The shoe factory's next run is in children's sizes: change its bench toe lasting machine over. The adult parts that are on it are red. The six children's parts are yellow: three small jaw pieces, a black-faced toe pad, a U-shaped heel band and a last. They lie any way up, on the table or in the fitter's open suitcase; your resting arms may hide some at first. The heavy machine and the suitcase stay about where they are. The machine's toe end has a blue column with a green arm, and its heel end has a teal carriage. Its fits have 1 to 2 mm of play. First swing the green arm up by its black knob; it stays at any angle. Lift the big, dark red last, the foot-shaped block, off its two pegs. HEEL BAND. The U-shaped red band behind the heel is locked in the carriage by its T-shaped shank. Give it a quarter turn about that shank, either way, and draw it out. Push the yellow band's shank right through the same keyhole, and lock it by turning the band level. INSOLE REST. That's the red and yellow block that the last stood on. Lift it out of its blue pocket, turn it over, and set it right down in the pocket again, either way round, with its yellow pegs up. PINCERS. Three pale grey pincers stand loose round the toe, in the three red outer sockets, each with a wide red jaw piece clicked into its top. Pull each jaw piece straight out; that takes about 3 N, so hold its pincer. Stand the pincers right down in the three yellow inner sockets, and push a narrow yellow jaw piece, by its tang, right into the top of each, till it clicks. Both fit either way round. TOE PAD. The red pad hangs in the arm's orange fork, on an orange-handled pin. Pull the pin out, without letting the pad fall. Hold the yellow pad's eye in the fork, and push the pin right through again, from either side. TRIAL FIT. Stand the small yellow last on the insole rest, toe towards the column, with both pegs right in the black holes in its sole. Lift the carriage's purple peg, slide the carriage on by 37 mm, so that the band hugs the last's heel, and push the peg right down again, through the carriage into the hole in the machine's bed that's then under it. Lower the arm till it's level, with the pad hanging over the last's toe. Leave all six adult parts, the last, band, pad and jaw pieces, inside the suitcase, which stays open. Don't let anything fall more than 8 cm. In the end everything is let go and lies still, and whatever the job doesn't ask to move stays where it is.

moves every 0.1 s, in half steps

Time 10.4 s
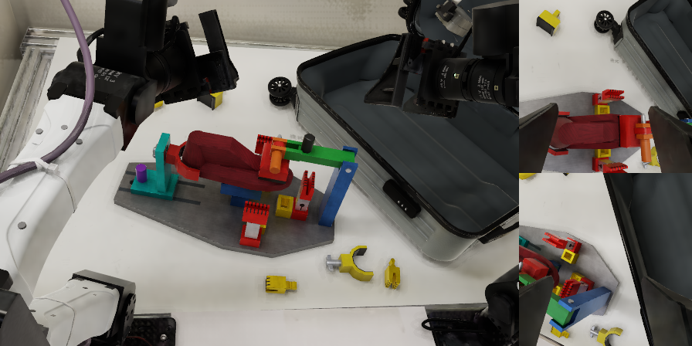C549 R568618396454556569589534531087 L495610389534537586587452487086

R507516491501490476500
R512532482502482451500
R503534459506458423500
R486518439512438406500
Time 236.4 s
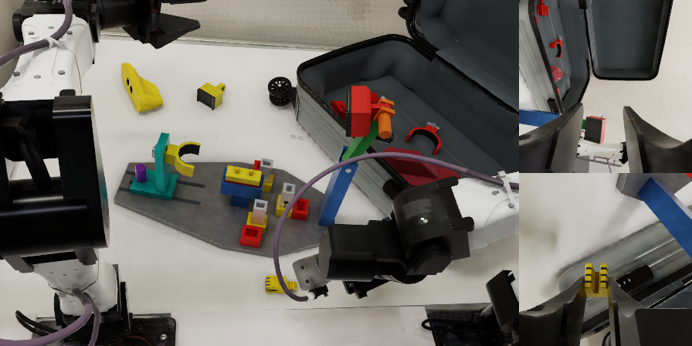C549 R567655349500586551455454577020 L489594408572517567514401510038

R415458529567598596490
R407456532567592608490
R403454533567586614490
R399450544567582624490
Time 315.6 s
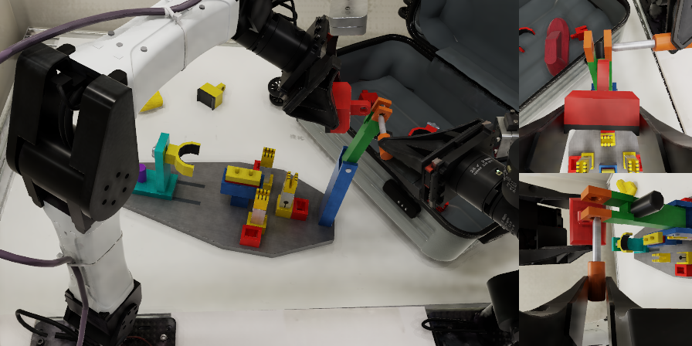C549 R556606358451522584534594495016 L543607375591539486484500401058

R503500504 L495520509499494506490
L495520509499494506490
L495518509501494506490
R503500504 L495512509
L497506506
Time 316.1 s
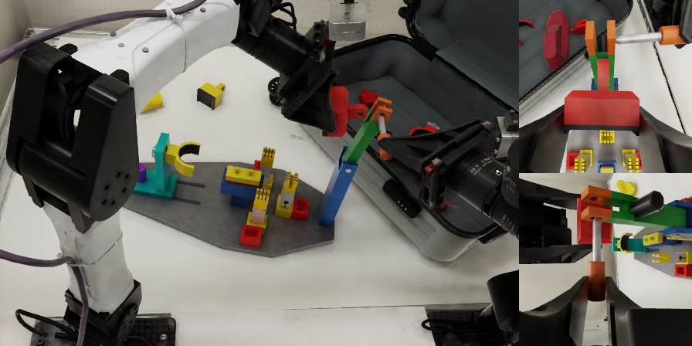C549 R556606358451522584534594495016 L543609375590542487486500401058

L499500504
hold
hold
hold
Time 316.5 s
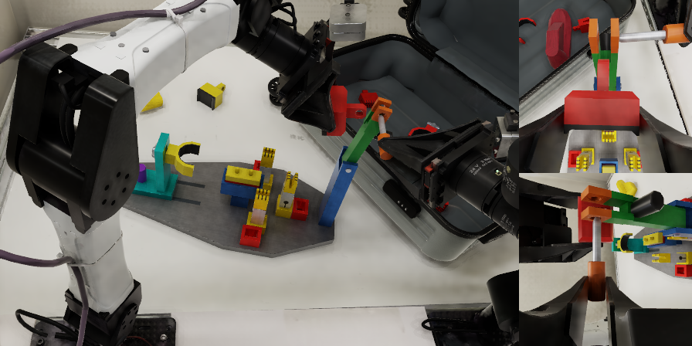C549 R556606358451522584534594495016 L543609376590542488487500401058

hold
L484502500498502498490
L470508502496504497490
L475504554498488502490
L485498599499474506490
L516512637495462511490
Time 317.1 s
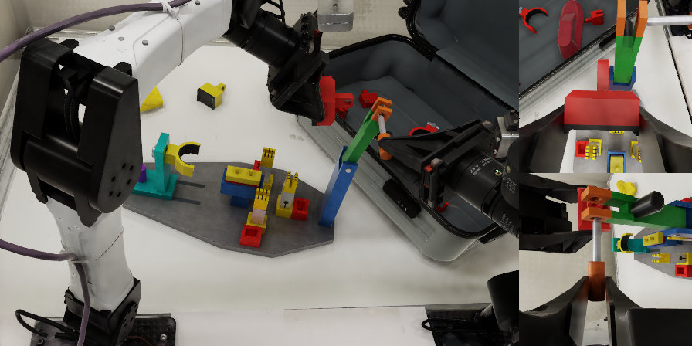C549 R556606358451522584534594495016 L540610384590543495494500400058

L536526663492452517490
L548548669490446519490
L553556671491440521490
L565564659494438519490
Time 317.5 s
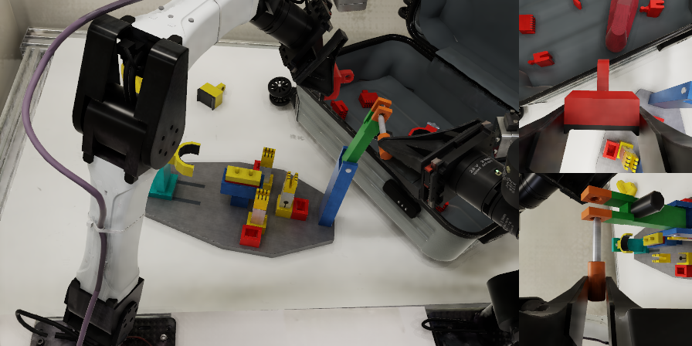C549 R556606358451522584534594495016 L546619408584553513519494402058

L576564649496436519490
L590566635502434514490
L600568628506432511490
L611572604509434507490
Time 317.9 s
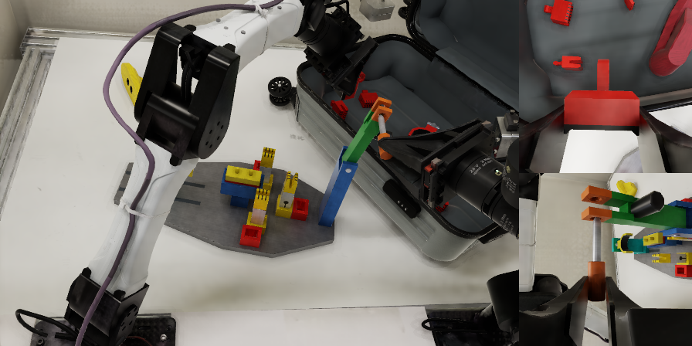C549 R556606358451522584534594495016 L558632424573561529542494409058

L618572587512438502490
L615564560516450500490
L610556540518460496490
L580548528516474496490
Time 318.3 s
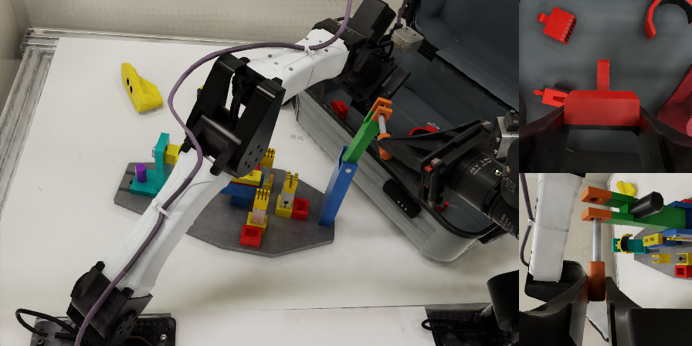C549 R556606358451522584534594495016 L577649430562565544560497420058

L558542525513484494490
L534538528513490494490
L521538534513494492490
L514542532511494494490
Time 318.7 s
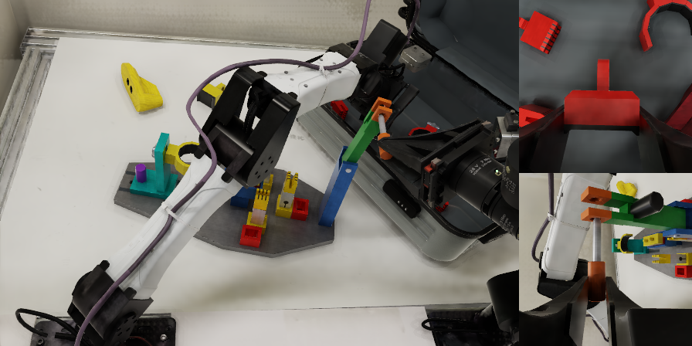C549 R556606358451522585534594495016 L584658430560564548563499422058

L511552525508496497490
L505552520504496499490
L498550514502496502490
L498532512
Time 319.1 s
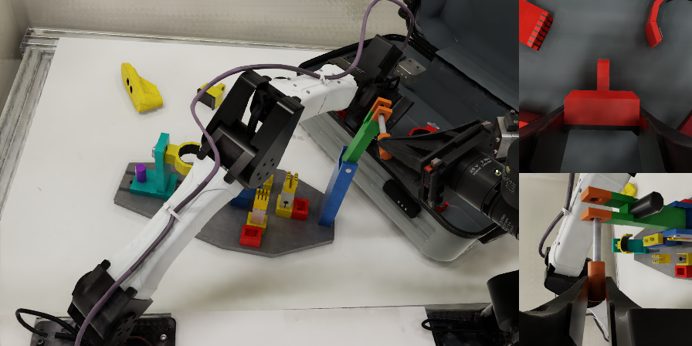C549 R556606358451522585534594495016 L584666430560565547563499422058

L502516516506496499490
L502506518508496499490
L502504518508496499490
L502506516506496499490
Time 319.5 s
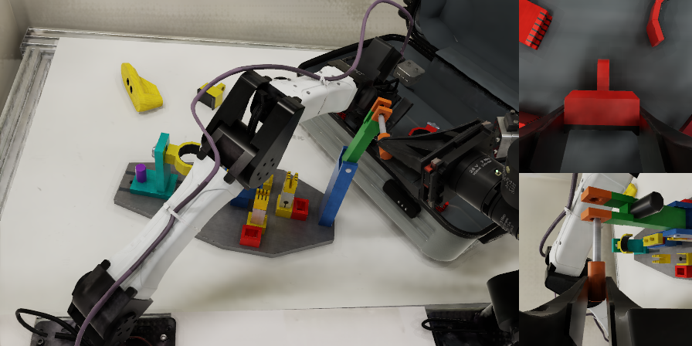C549 R556606358451522585534594495016 L585666430560564548563499422058

L500506514506496499490
L500506512
L499504510
L501502506
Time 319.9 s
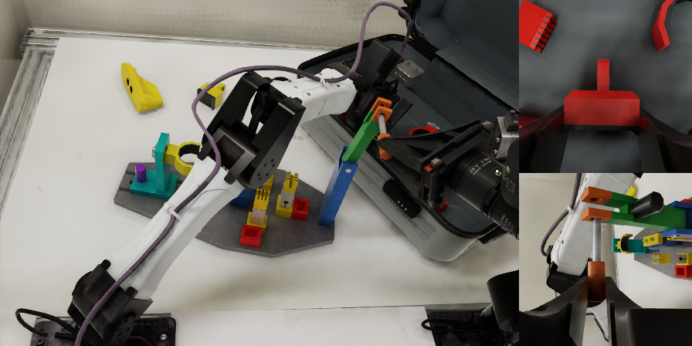C549 R556606358451522585534594495016 L585667432559563550564501423058

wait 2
L500494500
L500494500
L500494500
L500496500
L500496500
L500496500
L500496500
L500496500
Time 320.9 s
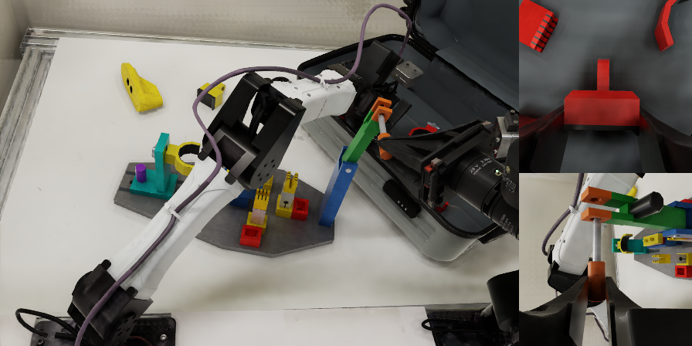C549 R556606358451522585534594495016 L585668432559563550564501423058

L500496500500502500516
L500496500500502500516
L495460495498500500516
L488426487
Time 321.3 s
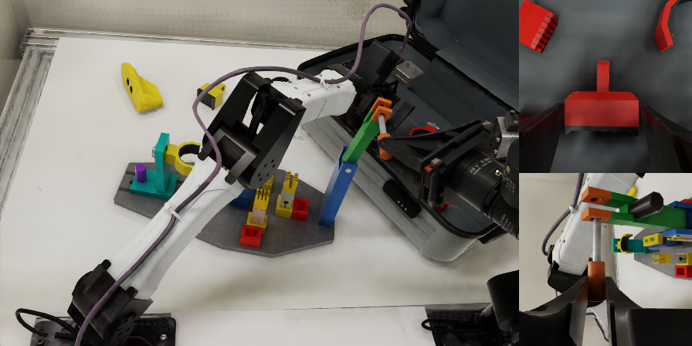C549 R556606358451522585534594495016 L585667432559563550564501423073

L484402484
L479382479498502502500
L474370485
L469370492502502498500
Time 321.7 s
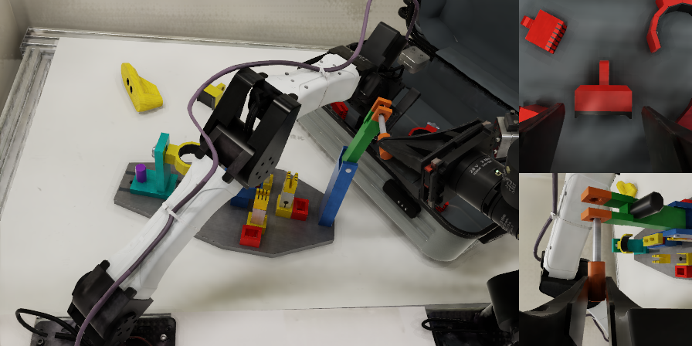C549 R556606358451522585534594495016 L584659431559564550564501423073

L445394499500502502500
L424426502497506508500
L391434516499506510500
L368434527502508512500
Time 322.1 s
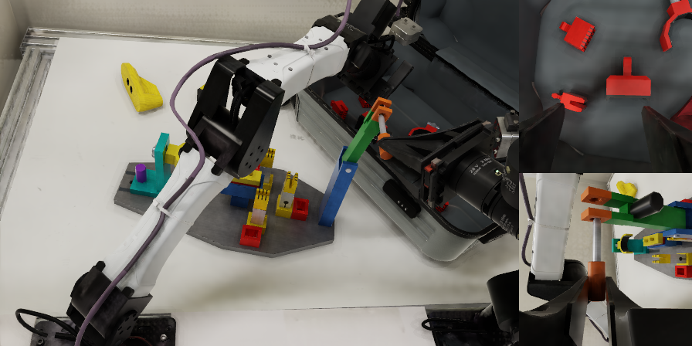C549 R556606358451522585534594495016 L576646434559563551565502424073

L349438530504508512500
L341442531505510509500
L342456527507510509500
L350466526509510507500
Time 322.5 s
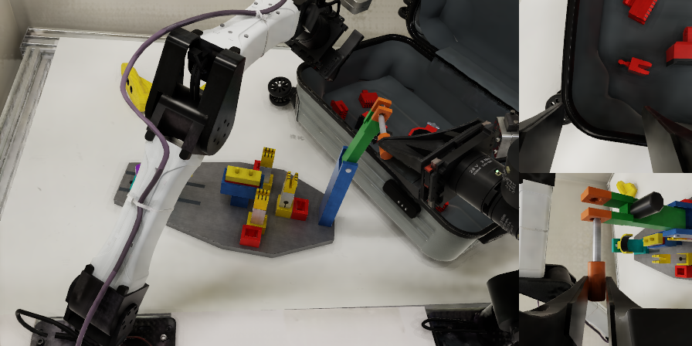C549 R556606358451522585534594495016 L547638444555563555567506426073

L353484517507508507505
L356496511505508505505
L355514501501502506506
L354522497499498504500
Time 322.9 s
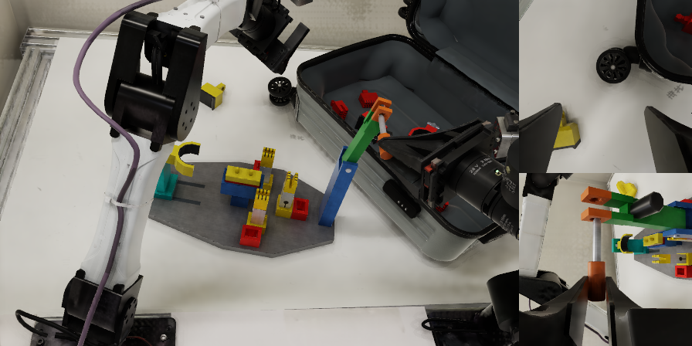C549 R556606358451522585534594495016 L522641448550566556569508428079

L359542488492492501500
L367554483488488500500
L388562476484484498500
L406562472481482496500
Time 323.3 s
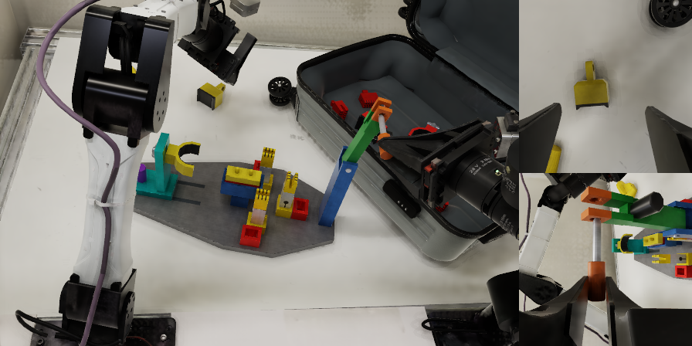C549 R556606358451522585534594495016 L498652447543571556577504436080

L436558476484484498500
L455552482486484498500
L488542500492490499500
L508542511494494501500
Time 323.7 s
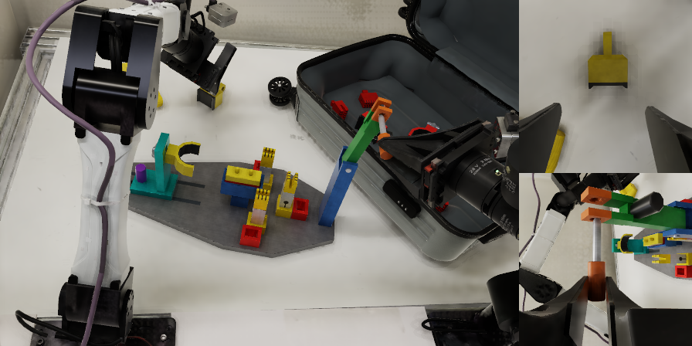C549 R556606358451522585534594495016 L491658445539573556581501441080

L518550512492498501500
L519560508488500502500
L518544502490500501500
L516522500494500501500
